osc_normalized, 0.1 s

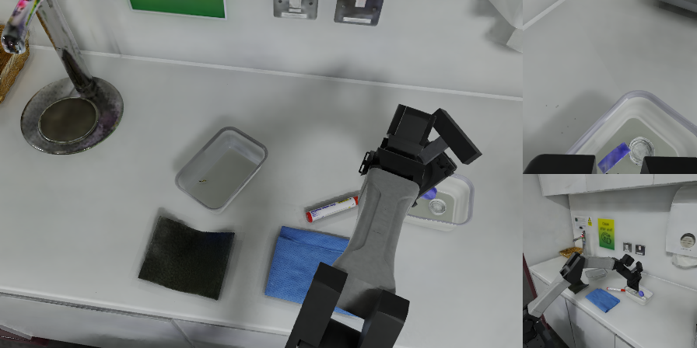R 584 -199 51, 46 -61 -65, -80 -60 -1, 6. Camera 152 6 750, 49 11 -86, 21 -98 0

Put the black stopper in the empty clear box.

[0.001, 0.000, 0.002, 0.000, 0.000, 0.000, 1.00]
